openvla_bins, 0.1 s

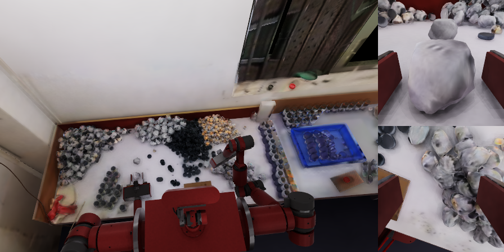R 187 207 1280, -5 41 91, 86 -44 24, 64. L -327 315 1404, -17 -75 64, 99 -15 8, 66. Camera 1372, -2 -52 -85

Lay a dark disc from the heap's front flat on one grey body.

128 128 128 128 128 128 177 128 126 122 128 128 128 181
